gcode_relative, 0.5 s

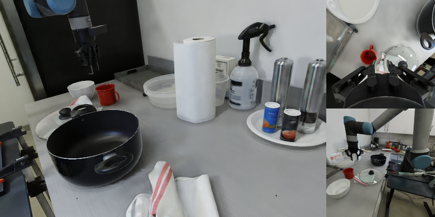R 519 182 191, 2 2 -100, -78 -62 -3, 35. Camera 256 -678 387, 51 74 -43, 79 -60 -10

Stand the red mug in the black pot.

G91 G1 X2.9 Y3.3 Z-24.7 A0.2 B-0.1 C-0.1 S33.9
